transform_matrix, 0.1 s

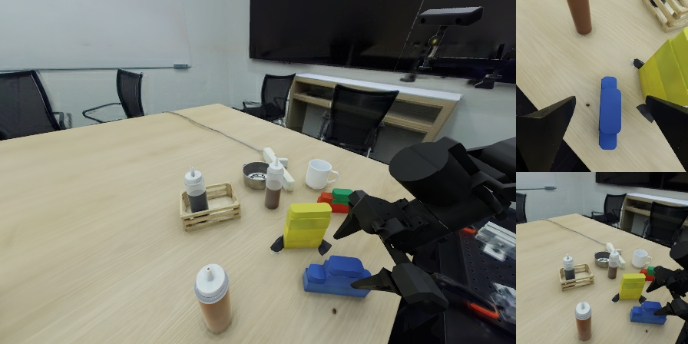R 297 344 119, 35 45 -82, 79 -61 1, 86. Camera 256 591 421, 65 -50 -57, -59 -81 4
matrix: 0.500 0.790 0.354 0.297 0.652 -0.613 0.447 0.344 0.570 0.007 -0.821 0.119; gripper: 0.086

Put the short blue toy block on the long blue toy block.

matrix: 0.499 0.790 0.355 0.297 0.651 -0.613 0.449 0.345 0.572 0.007 -0.820 0.134
